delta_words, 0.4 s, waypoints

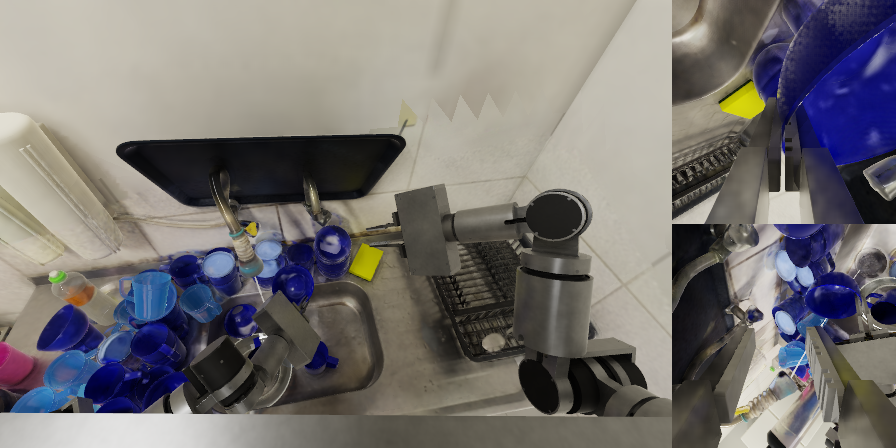R 78 450 362, -70 61 37, 21 68 -70, 26. L -75 675 337, 23 52 82, -63 -56 53, 2. Base. Camera 923, 0 75 66, 100 0 0

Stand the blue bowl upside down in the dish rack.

R right 0 close 2 L right 107 up 67 near 7 tipaway 20 cw 19 tipleft 1 close 2 B500500500
